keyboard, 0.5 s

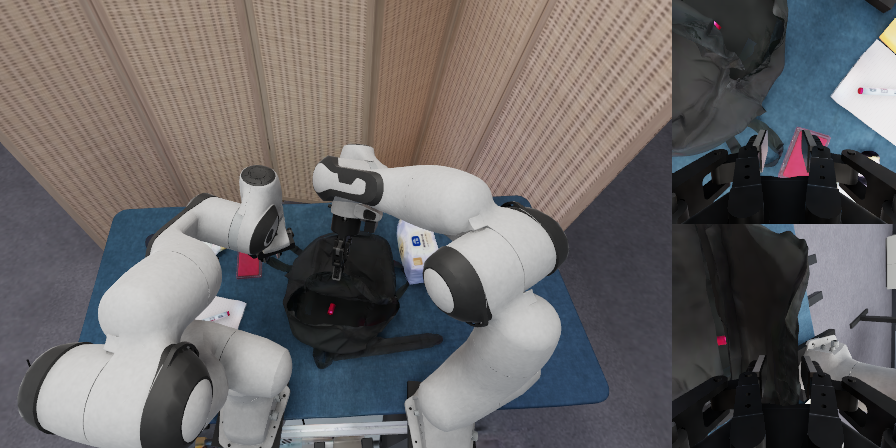R 19 937 462, -14 73 -67, -22 -69 -69, 32. L -166 936 509, -5 100 -2, -91 -5 -40, 32. Camera 1160, 1 84 55, 100 -1 0

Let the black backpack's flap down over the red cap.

R> a4 f11 s34 i14 q2 l3 x1 L> a33 r4 w18 i1 q5 l2
